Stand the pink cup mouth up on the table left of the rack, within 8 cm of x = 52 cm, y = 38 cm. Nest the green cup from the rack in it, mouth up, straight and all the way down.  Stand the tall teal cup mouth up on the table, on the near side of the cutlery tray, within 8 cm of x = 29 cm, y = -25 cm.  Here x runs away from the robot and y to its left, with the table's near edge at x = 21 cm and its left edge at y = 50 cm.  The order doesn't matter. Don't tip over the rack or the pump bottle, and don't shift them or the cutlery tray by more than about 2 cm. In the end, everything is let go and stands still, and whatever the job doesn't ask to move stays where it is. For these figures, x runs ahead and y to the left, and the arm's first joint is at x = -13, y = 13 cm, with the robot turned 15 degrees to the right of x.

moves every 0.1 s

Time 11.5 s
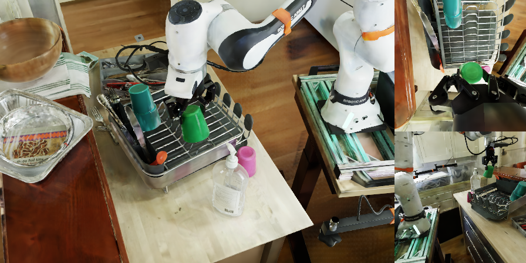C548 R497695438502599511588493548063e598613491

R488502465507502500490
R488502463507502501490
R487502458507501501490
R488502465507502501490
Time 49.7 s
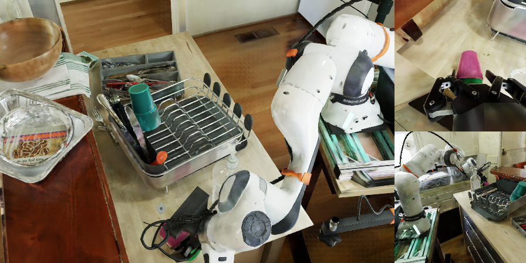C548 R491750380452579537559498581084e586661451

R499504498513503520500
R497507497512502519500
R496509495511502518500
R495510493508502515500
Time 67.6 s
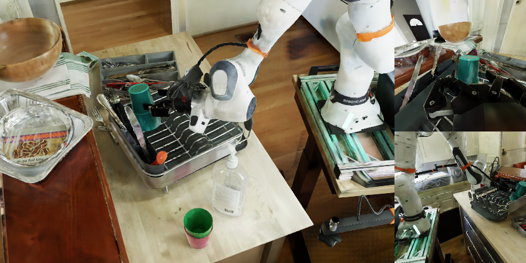C548 R461720485411525538543515589085e590617495

R480512506
R483511505498499498500
R485510504498499498500
R488509503498499497500
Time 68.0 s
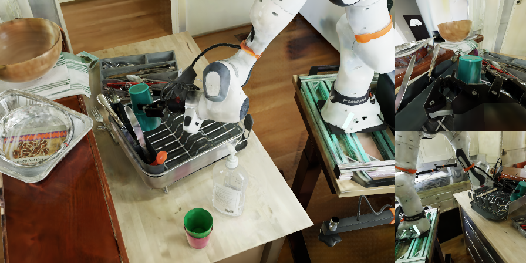C548 R456722487411525538543515589085e587619495

R489509503498499497500
R489508503498499498500
R490507503
R491507503
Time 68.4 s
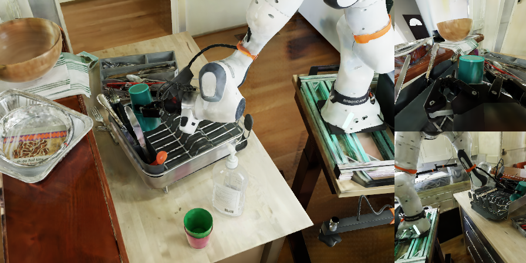C548 R454723488411525538543515589085e585621495

R492507502498499497500
R494506501498499497500
R496504501498499498500
R497503501
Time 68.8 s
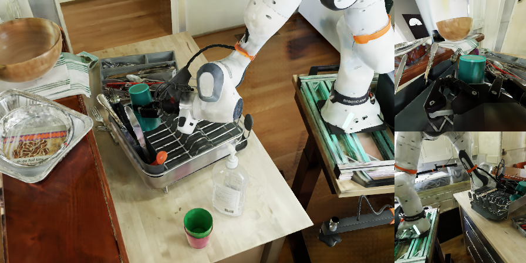C548 R453724488411525538543515589085e584622495

R498503500
R498503500
R499502500
hold
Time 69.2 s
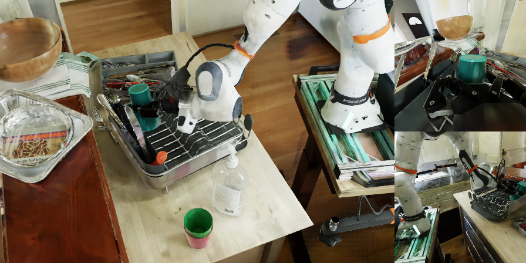C548 R452725489411527537542516589085e583622495

hold
hold
hold
hold
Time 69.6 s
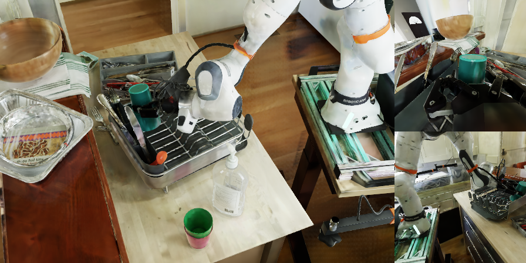C548 R452725488411527537542516589085e583622496

hold
hold
hold
hold
R500500501501500500460
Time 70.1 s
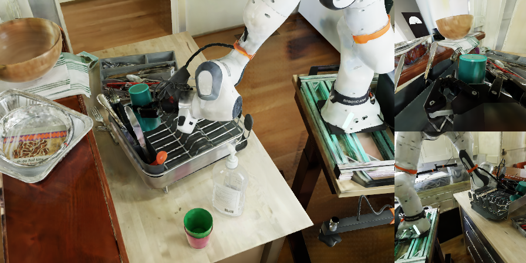C548 R452725488411527537542516589085e583622496

R500500501501500500460
R500500501501500500460
R500500501501500500460
R500500501501500500460
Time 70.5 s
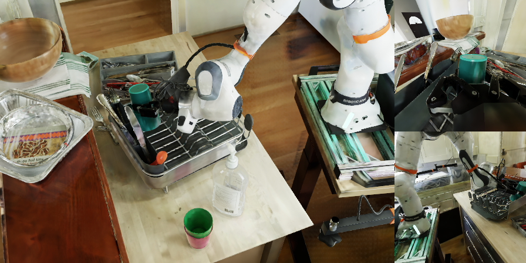C548 R452725488411527537542516589072e583622496

R500500501501500500460
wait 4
R501494500
R502489500
R503476500500501499490
R505463500
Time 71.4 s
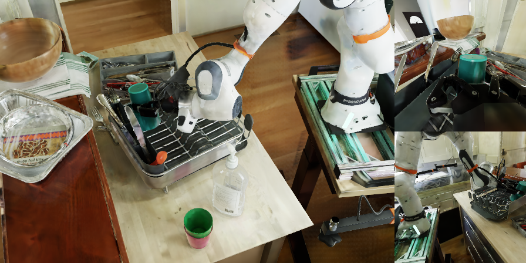C548 R452723488411527537542515590072e584621496

R507458502495504497490
R510459503490506494490
R512469506485509490490
R511478509482510487490
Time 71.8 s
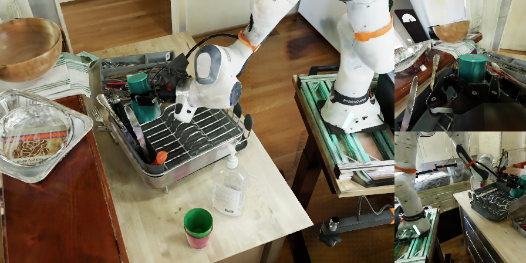C548 R453714490415535540548519586072e589617499

R510485509480511485490
R508489509479512485490
R507490507479512486490
R506490505479512486490
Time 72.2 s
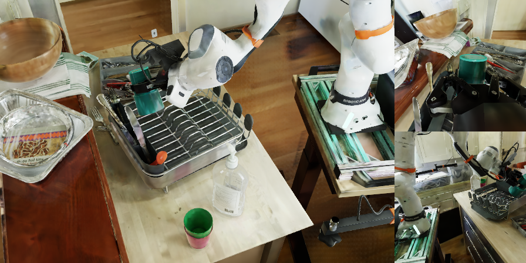C548 R455712494428555542563526574072e592614502

R506490504479511486490
R506490504478511486490
R506489504478511487490
R506489504479511487490
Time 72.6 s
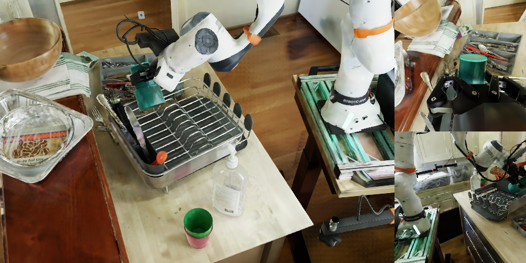C548 R456711497441571539574529561072e592614505

R507489505479511487490
R508489506479511487490
R514492516478511488490
R519494524478511489490
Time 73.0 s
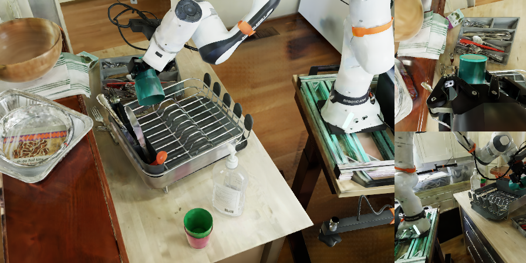C548 R457710501456586525585530543072e593613509

R524496532478510491490
R528497536479509492490
R530498530482507494490
R532499528482506495490
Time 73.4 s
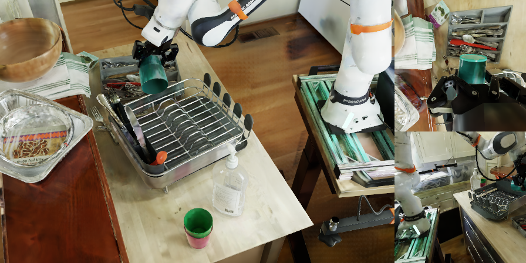C548 R461711514465593511591531529072e595612514

R534499527482506495490
R531498524483505496490
R532498527482506496490
R533499527481506496490
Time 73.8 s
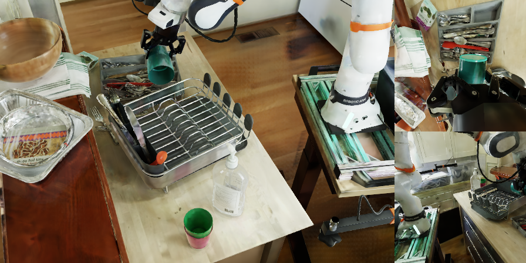C548 R468712525469595497593531517072e598610518

R531499523482506496490
R532503523481506497490
R532506521480506497490
R528506515482505498490
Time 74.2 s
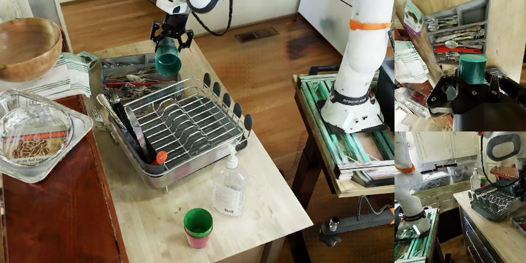C548 R475715536471594482595530505072e600610522

R528509516481505499490
R528512515480506500490
R525512511482505501490
R525515515481506501490
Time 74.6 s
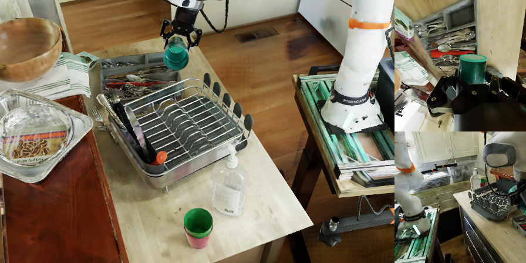C548 R481719543470591470595530495072e601610525

R524517517479506501490
R520514513481505501490
R520516517480506502490
R520517517479506502490
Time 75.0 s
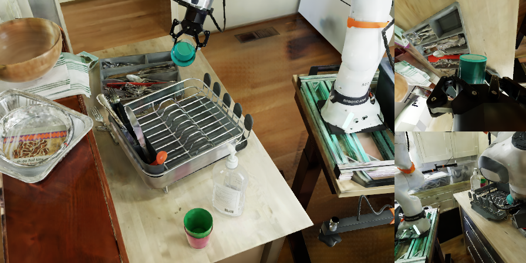C548 R489726551467583455594529483072e600611531

R516513513481505502490
R517514516480506502490
R516514518479507502490
R511510515481506503490
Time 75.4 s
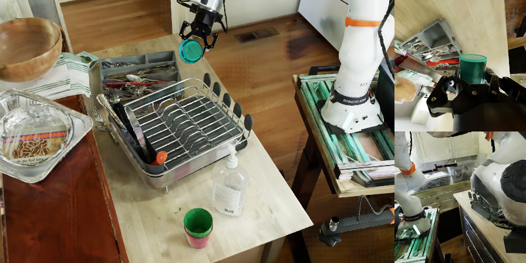C548 R496732558463574444593524472072e599614538

R511512519479506504490
R509512520477507505490
R504507514481506504490
R500505511480507506490
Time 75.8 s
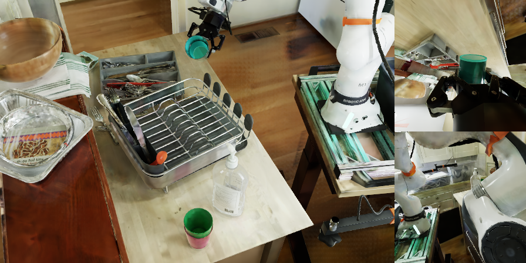C548 R502738565458563434590520461072e597619547

R496502505479509508490
R493498501476510510490
R492498500475511510490
R491497501475512511490
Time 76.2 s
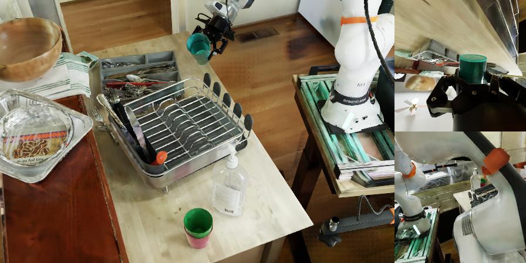C548 R502740566449548428585516450072e596624553

R490496501475513511490e504524533
R490496500475513512490e505525534
R491495500474513512490
R492495501475513512490
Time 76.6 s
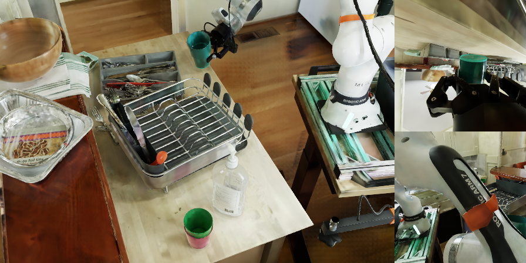C548 R502741566435523428576509435072e597632563

R492496501475513512490
R492499501479511511490
R493501500483509509490
R493499501488506507490
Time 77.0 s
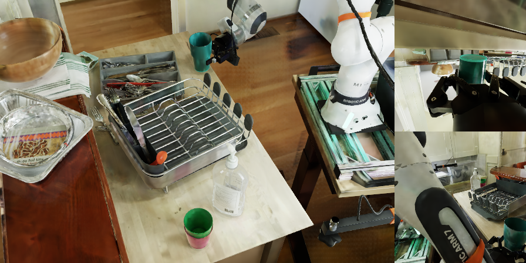C548 R502744566427505432568501427072e598639570

R492498501493504505490
R492497502496502504490
R492498501497501504490
R493499501497501504490
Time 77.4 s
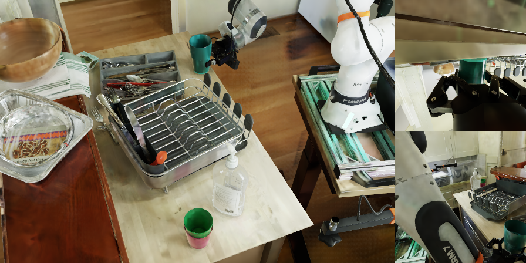C548 R501746567426502433567499425072e598642572

R493500500497501504490
R494501500498501503490
R494498500498501503490e502507506
R495498500498501502490e503505505
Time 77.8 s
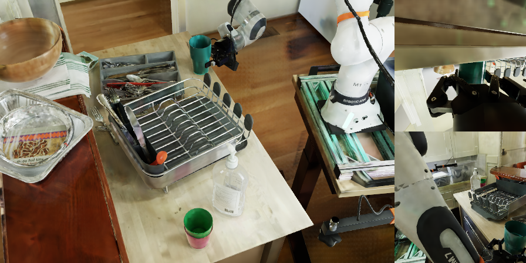C548 R501747567425500433567499425072e597644573

R495498500
R496499500
R496499500
R496498499
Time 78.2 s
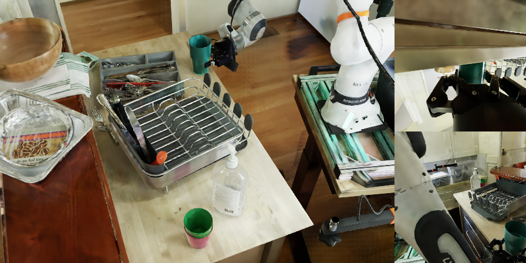C548 R501747567425499434566499425072e598645574

R497498499
R498499499
hold
hold
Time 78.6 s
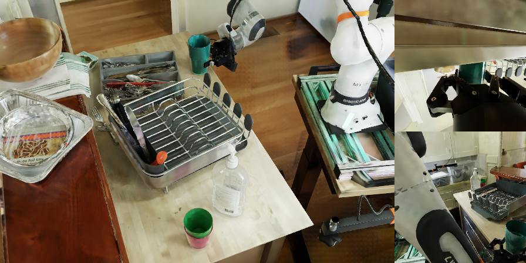C548 R500747567425498434566499425072e598645574

hold
hold
R500500500500500500514
R500500500500500500513
R500500500500500500513
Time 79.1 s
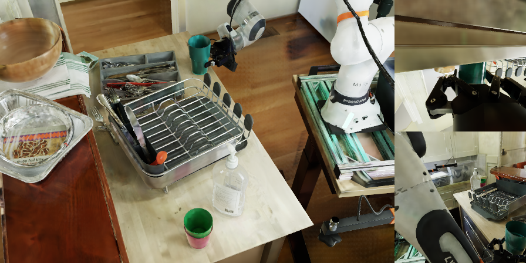C548 R500747567425498434566499425081e598645574

R500500500500500500507
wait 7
R505499504
R509499508
R520497517
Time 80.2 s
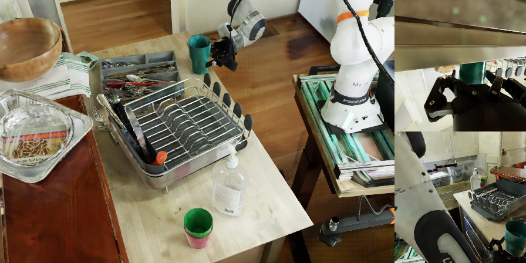C548 R500747567425498434566499425084e598645575

R528495523
R528494521
R527492518
R524491514
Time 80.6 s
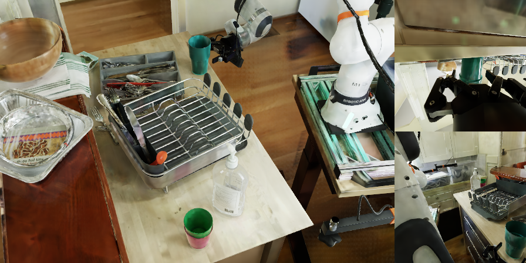C548 R507747575423499436564500423084e602645577

R521491510
R518491508e512496503
R516491506e512496503
R514490504
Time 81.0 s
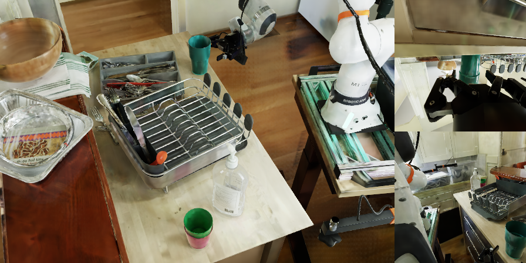C548 R511747578424499436564501424084e605645578

R512491504
R511491503498498500500
R511491502498497500500
R511491502498497500500
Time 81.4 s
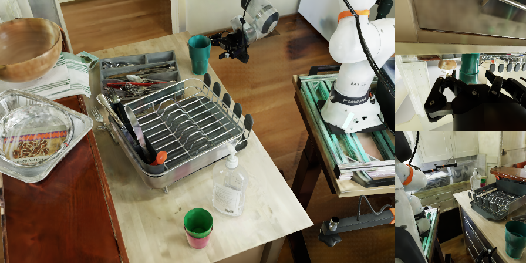C548 R514746581423499436564502423084e607645579

R510491501498497499500
R508492500498497499500
R506492498498497499500e506497500
R506492497498497499500
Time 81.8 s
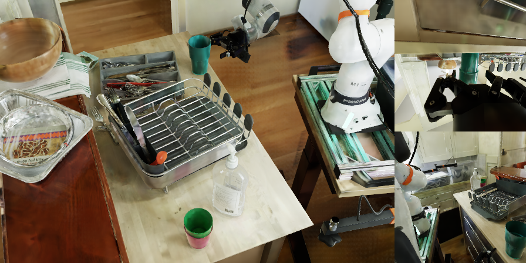C548 R515746582423499436564502423084e608645579

R505492497497497499500
R505494498497498499500
R504494498498498499500
R502495498
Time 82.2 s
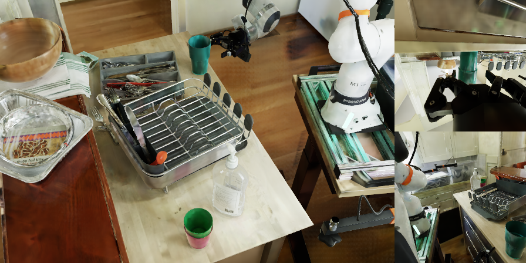C548 R516745581424498435565500424084e609645579

R501496498
R500497499
R500498499
hold
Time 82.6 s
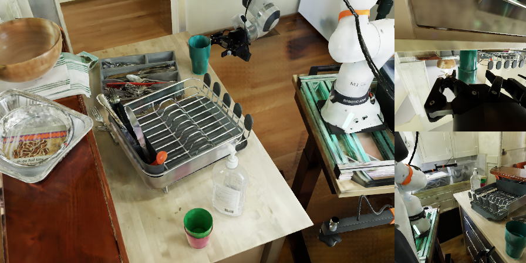C548 R516744581425498434566500425084e609644579

hold
hold
hold
hold
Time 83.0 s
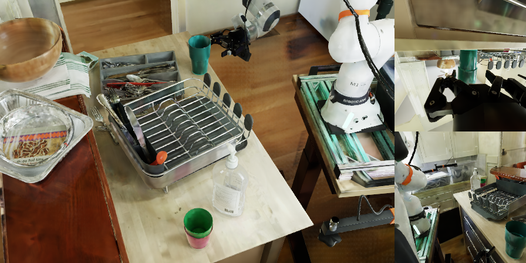C548 R516744581425498434566500425084e609644579

hold
hold
hold
hold
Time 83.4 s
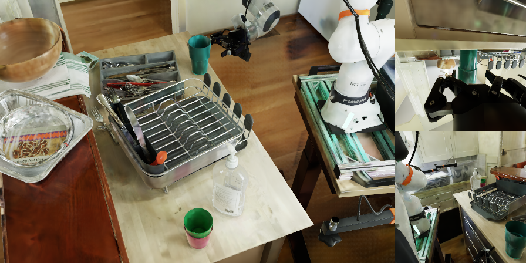C548 R516744581425498434566500425084e609644579

hold
hold
hold
hold
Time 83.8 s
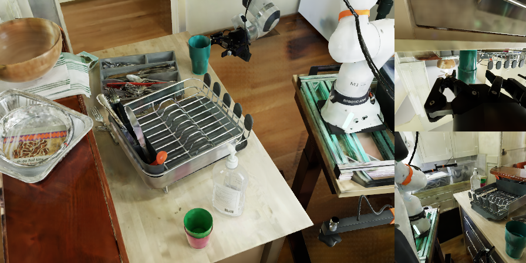C548 R516744581425498434566500425084e609644579

done
